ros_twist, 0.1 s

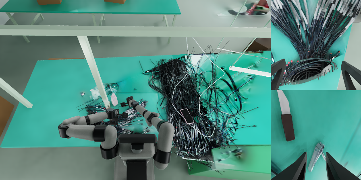R 580 47 24, 51 20 -83, 77 32 55, 29. L 290 162 212, -4 -3 -100, -100 4 4, 89. Camera -189 27 1374, 56 -3 -83, -2 -100 2

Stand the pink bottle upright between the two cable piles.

right_twist: {linear: {x: -0.070, y: -0.085, z: 0.148}, angular: {x: -0.02, y: 0.07, z: -0.04}}
right_gripper: {position: 0.031}
left_twist: {linear: {x: 0.000, y: 0.000, z: 0.000}, angular: {x: 0.00, y: 0.00, z: 0.00}}
left_gripper: {position: 0.089}
